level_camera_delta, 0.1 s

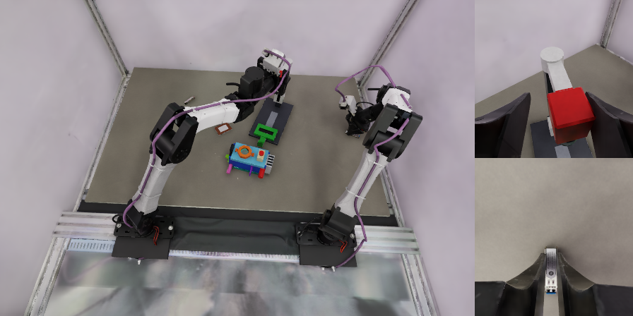R 488 852 611, -45 87 21, 45 2 89, 12. L 166 632 705, 62 -2 78, 78 0 -62, 64. Camera 869, 1 87 49, 100 -2 0

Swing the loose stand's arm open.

R500500500500500500488 L483513510497505503501
